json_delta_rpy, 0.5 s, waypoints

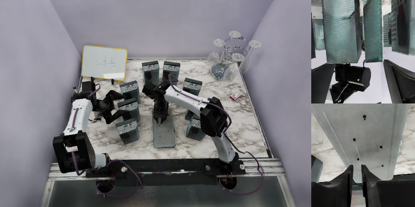R 241 25 78, 0 0 -100, -14 -99 0, 17. L 286 206 181, 25 -66 -71, 94 33 2, 87. Camera -146 61 940, 50 -1 -87, -2 -100 1

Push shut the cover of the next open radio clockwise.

{"right": {"position": {"x": -1.6, "y": 0.4, "z": -7.0}, "rotation": {"roll": -0.5, "pitch": 0.6, "yaw": 0.0}, "grip": 0.19}, "left": {"position": {"x": -0.8, "y": 0.8, "z": -47.7}, "rotation": {"roll": 0.0, "pitch": 0.8, "yaw": 0.5}, "grip": 0.91}}
